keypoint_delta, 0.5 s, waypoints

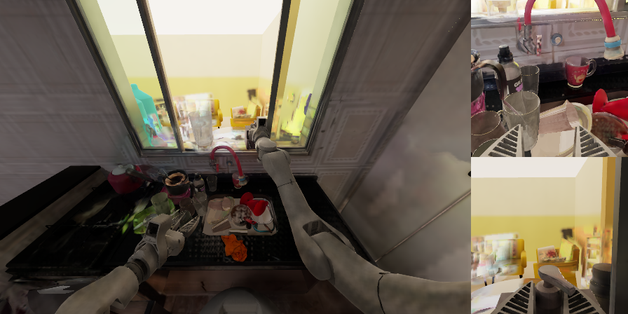R 119 279 780, -1 3 100, 100 0 1, 28. L -189 512 326, 21 46 86, 97 1 -24, 52. Base. Camera 743, 0 55 84, 100 0 0

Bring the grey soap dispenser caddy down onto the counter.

R501435434510499501490499501 L500500500496500501504500499
